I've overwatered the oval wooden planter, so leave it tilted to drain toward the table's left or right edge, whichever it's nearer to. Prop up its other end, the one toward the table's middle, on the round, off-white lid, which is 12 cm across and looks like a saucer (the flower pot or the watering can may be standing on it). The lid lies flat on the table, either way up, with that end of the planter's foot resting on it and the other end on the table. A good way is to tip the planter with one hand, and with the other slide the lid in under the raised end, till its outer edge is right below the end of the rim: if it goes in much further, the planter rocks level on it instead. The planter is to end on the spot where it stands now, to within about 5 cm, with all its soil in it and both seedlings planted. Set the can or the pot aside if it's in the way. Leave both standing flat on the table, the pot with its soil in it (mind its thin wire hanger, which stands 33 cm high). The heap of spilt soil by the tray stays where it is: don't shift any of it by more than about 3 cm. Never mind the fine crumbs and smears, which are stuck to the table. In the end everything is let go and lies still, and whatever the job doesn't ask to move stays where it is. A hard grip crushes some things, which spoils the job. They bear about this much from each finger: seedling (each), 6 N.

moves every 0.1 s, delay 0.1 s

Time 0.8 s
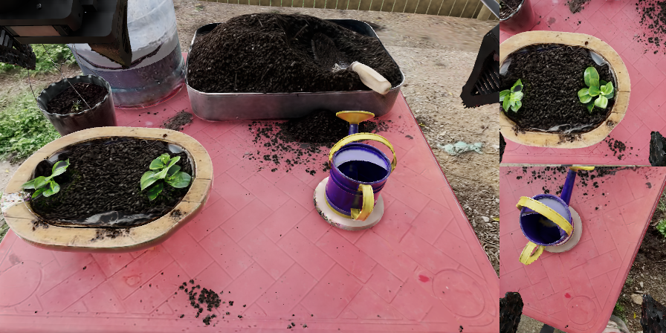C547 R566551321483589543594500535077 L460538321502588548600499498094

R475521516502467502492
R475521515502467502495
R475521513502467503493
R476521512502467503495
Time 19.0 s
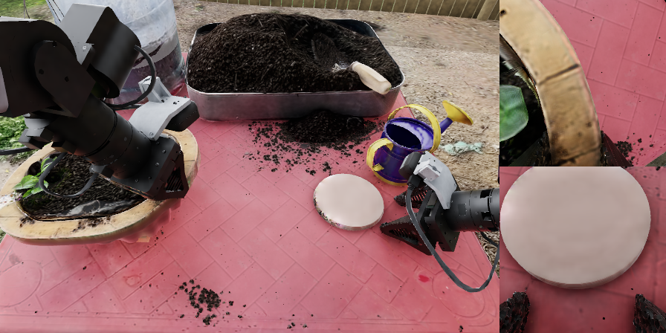C547 R560614326440567543559501580070 L476586319534591524585481450030

L500496501
L500497501
L500498501
L501498501
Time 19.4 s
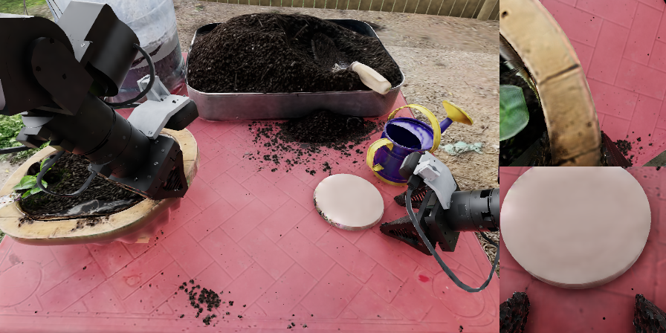C547 R560614326440567543559501580070 L475585319534591524585482450030

L501499501
hold
hold
hold
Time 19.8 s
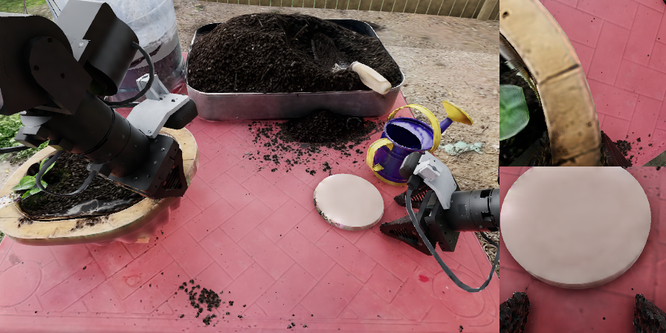C547 R560614326440567543559501580070 L475585319534591525585482451030

R490500502
R480502504
R468502508
R465500513501501499500
R476501511500503498500
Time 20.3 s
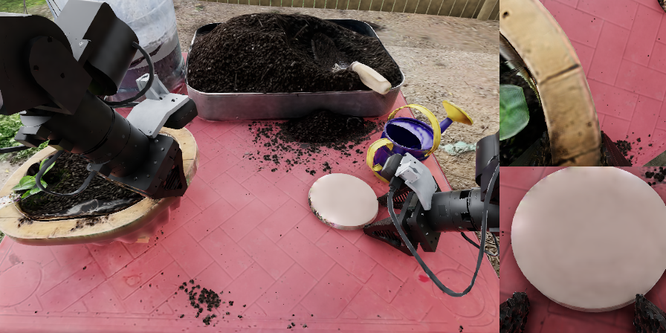C547 R551615326436565541556502583070 L475585319534591525585482451030

R478500512500503497500
R476503513500503497500
R481504511500503496500
R477507512500501496500
